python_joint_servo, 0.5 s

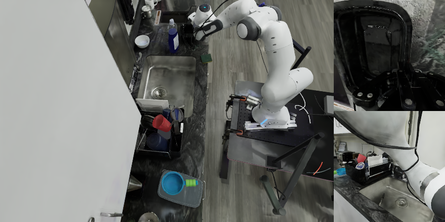R joints -50 45 5 -92 -12 155 -47, 546 -550 185, 21 -25 -94, -11 95 -28, 12. Camera 352 660 1324, 19 -42 -88, -97 -24 -10
arm.servo_j([-0.874, 0.781, 0.094, -1.604, -0.209, 2.705, -0.812])
arm.gripper.move(0.012)

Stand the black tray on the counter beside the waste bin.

arm.servo_j([-0.867, 0.778, 0.084, -1.609, -0.205, 2.701, -0.815])
arm.gripper.move(0.004)
